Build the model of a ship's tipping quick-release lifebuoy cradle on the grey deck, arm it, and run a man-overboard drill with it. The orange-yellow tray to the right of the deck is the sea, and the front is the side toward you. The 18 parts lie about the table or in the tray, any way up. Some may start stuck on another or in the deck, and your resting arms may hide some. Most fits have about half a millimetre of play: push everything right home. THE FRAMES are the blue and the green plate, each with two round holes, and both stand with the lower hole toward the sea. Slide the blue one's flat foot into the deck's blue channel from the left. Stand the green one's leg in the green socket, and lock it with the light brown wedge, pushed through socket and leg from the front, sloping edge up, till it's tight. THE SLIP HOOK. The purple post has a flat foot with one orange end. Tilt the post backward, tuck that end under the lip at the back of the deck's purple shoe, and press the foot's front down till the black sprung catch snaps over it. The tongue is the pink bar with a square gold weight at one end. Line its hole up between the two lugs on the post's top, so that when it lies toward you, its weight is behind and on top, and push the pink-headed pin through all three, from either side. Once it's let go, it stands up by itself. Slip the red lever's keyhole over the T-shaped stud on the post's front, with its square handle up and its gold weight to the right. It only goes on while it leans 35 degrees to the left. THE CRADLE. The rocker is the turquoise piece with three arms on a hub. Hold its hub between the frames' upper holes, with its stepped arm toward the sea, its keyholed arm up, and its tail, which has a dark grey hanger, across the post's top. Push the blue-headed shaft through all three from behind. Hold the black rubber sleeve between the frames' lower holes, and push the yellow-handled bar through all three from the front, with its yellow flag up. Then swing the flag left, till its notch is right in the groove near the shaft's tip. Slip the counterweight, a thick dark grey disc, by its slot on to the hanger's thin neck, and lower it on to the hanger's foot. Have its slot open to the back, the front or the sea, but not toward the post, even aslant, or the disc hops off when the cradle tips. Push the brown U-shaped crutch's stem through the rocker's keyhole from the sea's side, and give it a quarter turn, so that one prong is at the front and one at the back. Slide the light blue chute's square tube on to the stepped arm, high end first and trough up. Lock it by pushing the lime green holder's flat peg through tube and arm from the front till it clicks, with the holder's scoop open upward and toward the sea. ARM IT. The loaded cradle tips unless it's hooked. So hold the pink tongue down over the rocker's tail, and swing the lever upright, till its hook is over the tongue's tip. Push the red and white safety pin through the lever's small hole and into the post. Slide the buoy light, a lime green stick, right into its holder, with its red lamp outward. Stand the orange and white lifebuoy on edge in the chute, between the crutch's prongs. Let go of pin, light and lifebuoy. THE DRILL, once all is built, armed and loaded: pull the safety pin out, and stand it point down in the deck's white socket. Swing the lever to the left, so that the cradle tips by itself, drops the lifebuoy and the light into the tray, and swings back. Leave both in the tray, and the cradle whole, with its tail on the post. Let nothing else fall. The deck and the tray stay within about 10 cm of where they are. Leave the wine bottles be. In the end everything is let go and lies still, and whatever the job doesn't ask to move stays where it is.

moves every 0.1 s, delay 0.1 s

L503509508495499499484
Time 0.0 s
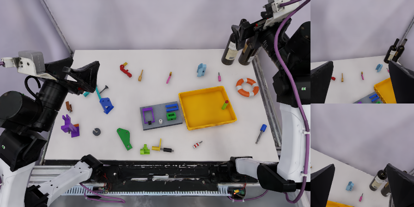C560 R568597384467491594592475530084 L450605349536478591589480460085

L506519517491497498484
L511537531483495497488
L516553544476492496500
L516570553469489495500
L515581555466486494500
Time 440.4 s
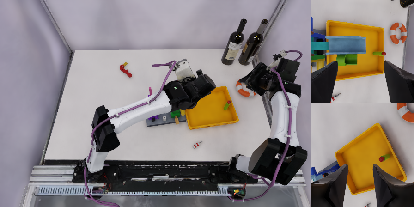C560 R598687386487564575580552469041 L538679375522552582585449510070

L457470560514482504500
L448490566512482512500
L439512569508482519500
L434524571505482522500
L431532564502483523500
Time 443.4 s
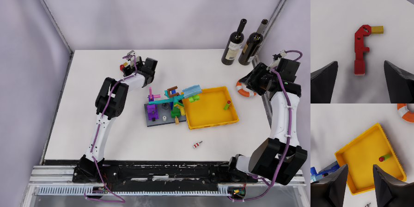C560 R598687386487564575580552469041 L457733437436531570574501567070

L495494499503497501500
L496496499
L497497499
L498498499
L499499499
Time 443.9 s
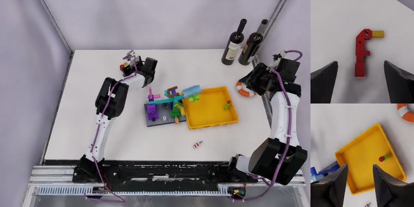C560 R598687386487564575580552469041 L456732437434528569572500569070

hold
L500498500
L500497501
L500497501
L500497501
L500497501
L500498501
L500497501
L499502500500500500462
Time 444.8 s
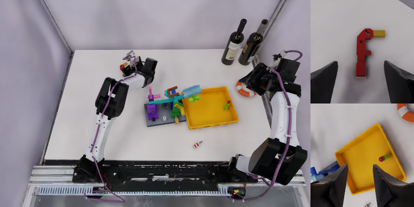C560 R598687386487564575580552469041 L456732437433528569572500569070

L499506500500500500462
L498511501501500500472
L498515501
L497521501
L498525501
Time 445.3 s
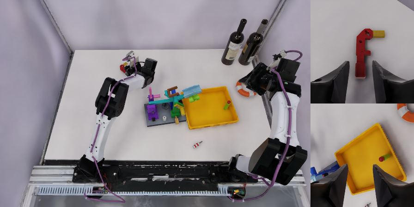C560 R598687386487564575580552469041 L456733437434527570572498569033

L498528500
L498531499497501501500
L498532497495501502500
L497532496495501503500
L498531496494501503500
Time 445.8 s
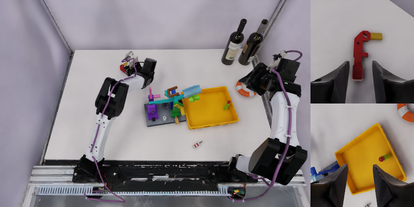C560 R598687386487564575580552469041 L456733438434526570572494569033

L498530496494501503500
L498529497494501503500
L498528497494501503500
L498526497494501503500
L499516498496501502500
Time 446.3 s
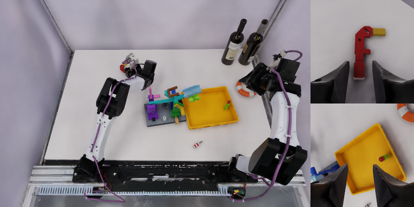C560 R598687386487564575580552469041 L455739437433527569572499569033

L500504500
hold
hold
L502500501500500499467
L502500500500500499467
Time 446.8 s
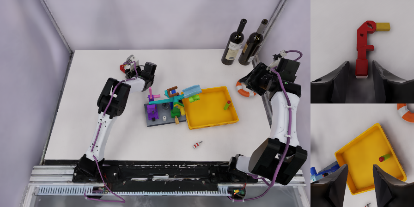C560 R598687386487564575580552469041 L455740437433527569572500569027

L501500500500500499479
L501501500500500499483
L501500500500500499483
L501501500500500499483
hold
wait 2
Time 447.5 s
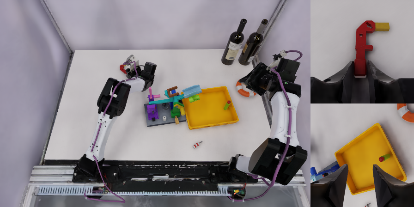C560 R598687386487564575580552469041 L455740437433527569572499570018

hold
L502489500499502499490
L503477500500503498490
L514464499497510493490
L524452497496517488490
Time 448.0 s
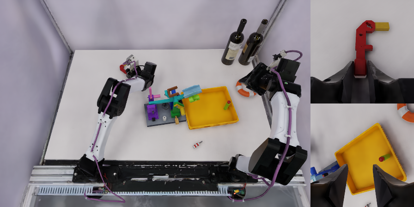C560 R598687386487564575580552469041 L456739437435530570573500568018

L533450495495522484490
L538451493497524481490
L540456492498525481490
L539465488498525482490
L537468483496526484490
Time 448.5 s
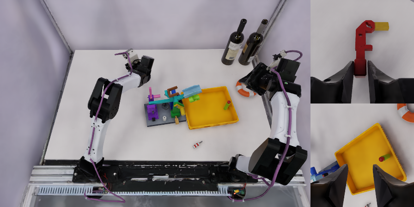C560 R598687386487564575580552469041 L465729433462549579586488549018

L536466480496527485490
L523464473491529486490
L509463467487531488490
L487469452478533490490
L466476441472534493490
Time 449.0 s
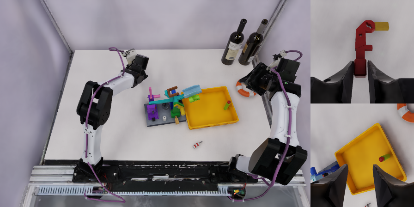C560 R598687386487564575580552469041 L472725423494566575594479526018

L455481427468533493490
L455485417466533492490
L465481409468531487490
L474476405470530483490
L485465404474527477490
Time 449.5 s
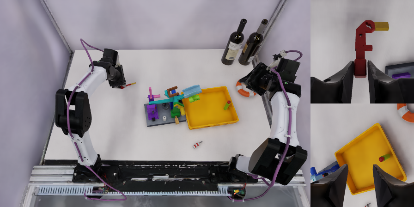C560 R598687386487564575580552469041 L452719399520589541596474510018

L493457404477524472490
L508450408481520468490
L520447410483516466490
L538455424485513470490
L549463437487510474490
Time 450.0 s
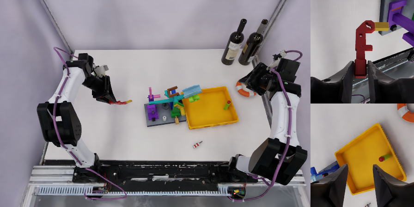C560 R598687386487564575580552469041 L449703367554584507583445506018

L555481456489508483490
L557495470491507491490
L553502479493505496490
L548505485496502498490
L544507488497500499490
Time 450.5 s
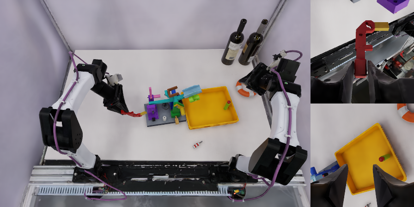C560 R598687386487564575580552469041 L467701354561578489579439508018

L543508489498500500490
L538506495499500500490
L532506500500500500490
L518506513
L509505522
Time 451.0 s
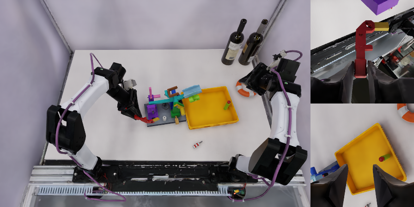C560 R598687386487564575580552469041 L479703349560578483580441512018

L503501524505499499490
L502496521507500498490
L500494515508500498490
L501494512507501498490
L502495510507502498490
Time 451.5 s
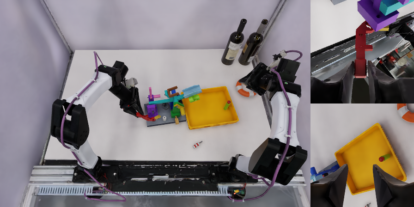C560 R598687386487564575580552469041 L480705353560579483580442515018

L502495510507502498490
L502496509506502498490
L501496508506502498490
L501497508506502499490
L501498506505502499490
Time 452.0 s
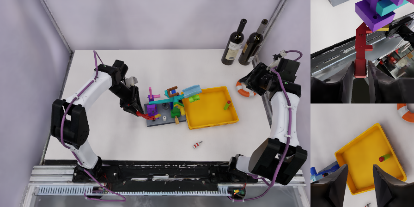C560 R598687386487564575580552469041 L480704354560578484580442514018

L501499504503501499490
L501499502
L500500501
hold
hold
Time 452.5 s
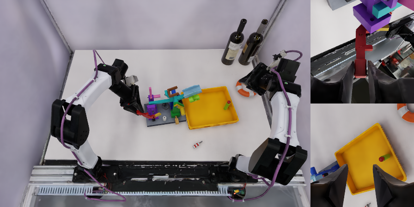C560 R598687386487564575580552469041 L480704355560579486580441511018

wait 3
L500500500
L500500501
L500499503500500499490
L500499505
L501499505501500499490
L501499505
L501500502
L501500502
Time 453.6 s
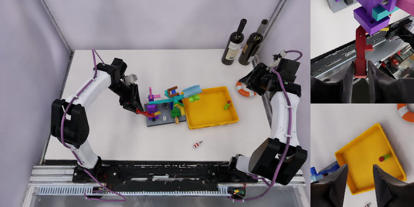C560 R598687386487564575580552469041 L480704357561578487579440511018

L502500502
L502500502
L502500501
hold
hold
hold
L501500500
L501499501500500498490
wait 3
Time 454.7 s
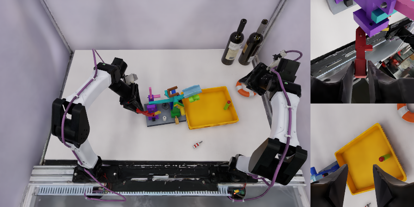C560 R598687386487564575580552469041 L480704358561578487579440510018

hold
hold
hold
hold
hold
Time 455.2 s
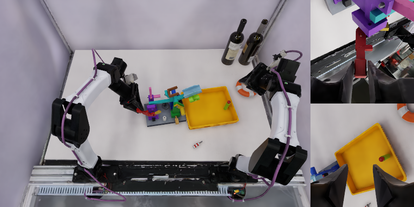C560 R598687386487564575580552469041 L480704358562577487578439511018

hold
L500501501
L500501502
L499501504
L499500506
L499498506
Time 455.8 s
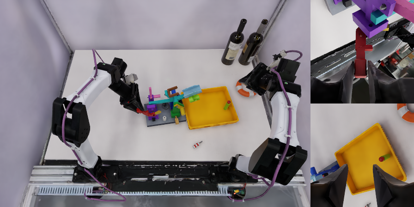C560 R598687386487564575580552469041 L480704358562577486578439511018

L499498507
L499499506
L499499505
L499499505
L499499504
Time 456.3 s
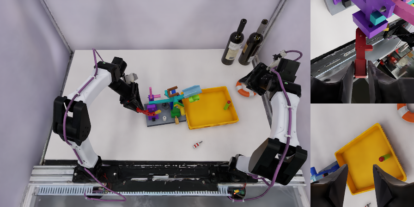C560 R598687386487564575580552469041 L480704359562577486578439512018

L499499504
L499500504
L500500503
L500500503
L500500502
hold
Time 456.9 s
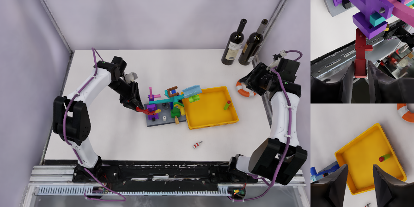C560 R598687386487564575580552469041 L480704360562577487578439511018

hold
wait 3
L500500502
L499499505
L499499507
L499499507499500501490
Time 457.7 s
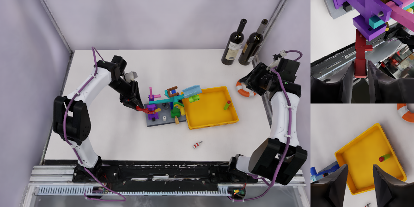C560 R598687386487564575580552469041 L480704361562578488579439510018

L500500503
L500500503
L499500502
L499500502
L499500502
L499500502
L499500502
L499500502
L500500502
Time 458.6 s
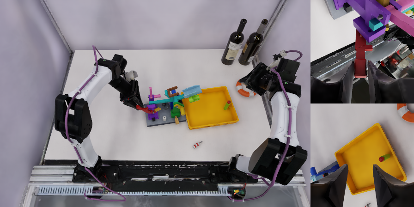C560 R598687386487564575580552469041 L480704362561578486579440511018

L500500502
L500500502
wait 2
L503498500499500504490
L506496499499500508490
L509493500498500515490
L511491501498499520490
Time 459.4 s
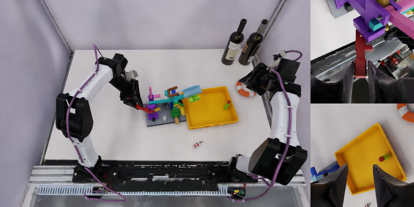C560 R598687386487564575580552469041 L480703362557581485582444511018

L512491501498498523490
L512491501498497524490
L511493501498497522490
L511494501498496520490
L507496500499496514490
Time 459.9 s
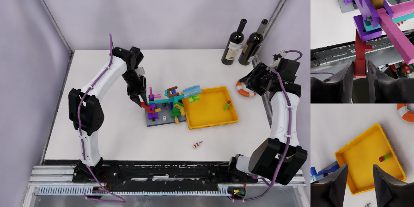C560 R598687386487564575580552469041 L484699363532593480595470511018

L505497499500497509490
L503498499501497504490
L502499499501498503490
L502499499
L502499499
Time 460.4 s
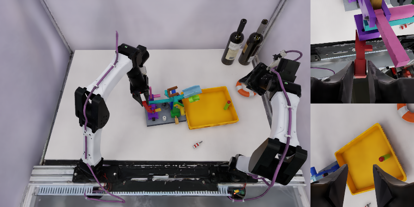C560 R598687386487564575580552469041 L485698363527594480596475513018

L502500499
hold
hold
hold
hold
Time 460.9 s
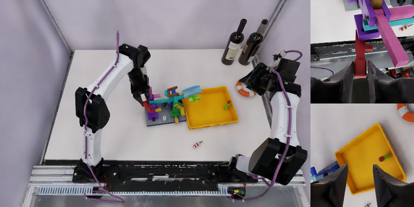C560 R598687386487564575580552469041 L486698363526595481596477514018

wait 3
L500500500500500499514
L499499501499500499514
L499499500499500499513
L497498494
L496496486496500501500
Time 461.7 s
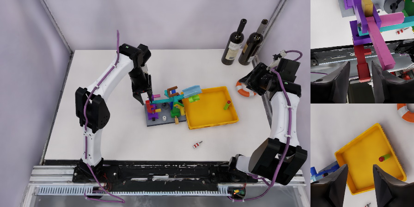C560 R598687386487564575580552469041 L487699366528595485596474513031

L495494481495500502500
L496491473495500502500
L496489464494500502500
L496487457493500503500
L496486455493500503500
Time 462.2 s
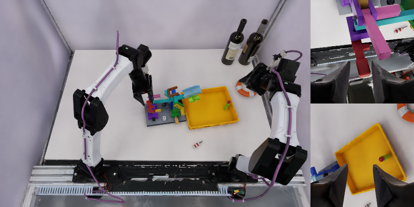C560 R598687386487564575580552469041 L488696361529595487595472512031

L496487457493500503500
L495490459492499504500
L493495469492499504500
L491500476491499504500
L490503481491499505500
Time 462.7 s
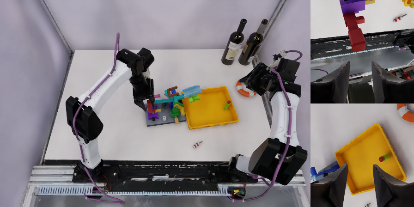C560 R598687386487564575580552469041 L490691354530595489595471511031

L489504482491499505500
L490503483491500505500
L490504483491500504500
L490502484492500504500
L492502487493500503500
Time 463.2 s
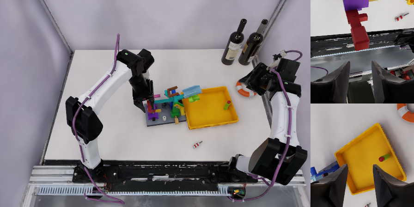C560 R598687386487564575580552469041 L489692351528595485596474513031

L495498491496500501500
L498497495
L500498497
hold
hold
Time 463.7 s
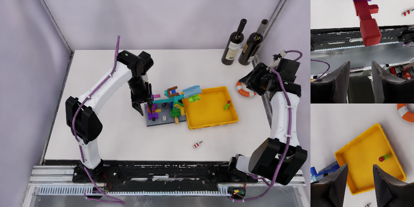C560 R598687386487564575580552469041 L488692349526595481596476514031

hold
L501501502
L501501502
L501501502
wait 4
R500500500500500500488 L501496509500494497469
R500501500500500500488 L501491516500488494469
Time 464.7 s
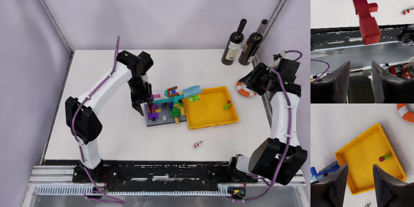C560 R598687386487564575580552469038 L488692349527594481596476514020

R499500501500500500491 L502484527501481489480
R498499501 L502477538502475486500
R490493506502497499500 L502470543504472483500
R483486511503495498500 L503464545505472481500
R470473519507492496500 L501457548505471479500
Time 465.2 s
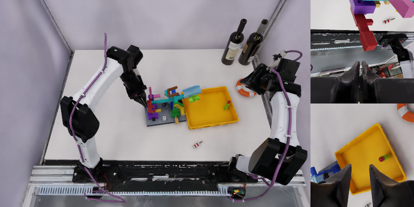C560 R597686386487564575580552470029 L487688359542590489585466541000

R459459527510490495500 L499452551505470478500
R447450530513488495500 L494448556503467476500
R440446531514488496500 L490446559501464474500
R434454524513489494500 L492458553493466476500
R431462519512491492500 L495470546487469479500
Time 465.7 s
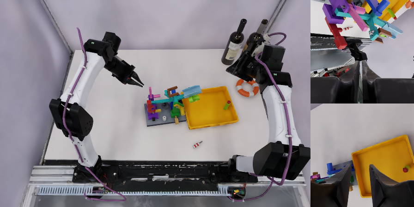C560 R575670396475554580587549494029 L483676378561578511550450571000

R431481508511495486500 L506493531478475485500
R433495501511499481500 L515517523469480490500
R442507492512503477500 L523540513462484495500
R451514485513506475500 L526551505458487499500
R463515477514509474500 L524545497463489502500
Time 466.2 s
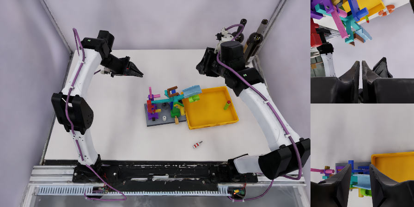C560 R543668393473552581595530513029 L486681386566575504524474594000

R468507471518510475500 L522537491467492503500
R470497466522509478500 L516529491473492503500
R471493462525508480500 L512526491475493503500
R466497462524506486500 L509520493481495503500
R460502464523505491500 L507516493485497502500
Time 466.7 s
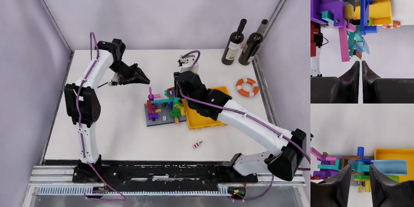C560 R522673376483541589598499519029 L491691385564576488516503599000

R455512473518502498500 L506510494489498501500
R449523482513500503500 L505506495492499500500
R455528488508499505500 L504505495493499500500
R460525489506499507500 L504505495494500500500
R468516487505498508500 L504506495494500500500
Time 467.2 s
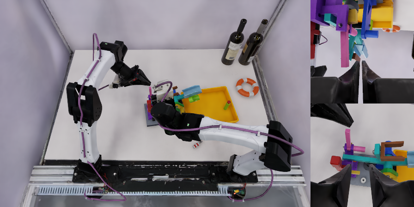C560 R503683366477530593597495526029 L492692384563576485514508599000

R471512485505498508500 L504506495494501500500
R481508490504500507500 L503505497496500500500
R490506494503501505500 L501502499
R498503498502503503500 L500498500
R501502499501503502500 L500497500
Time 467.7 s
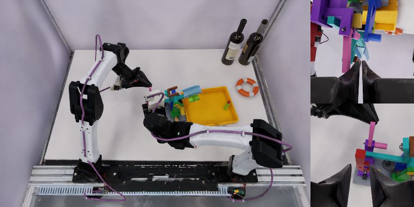C560 R495686362471525592595500530029 L493694383563575481514513598000

R502502499501503501500 L499497500
R502503498 L499497500
R502503498 L499497500
R501504498 L499498500
R501504500 L499498500
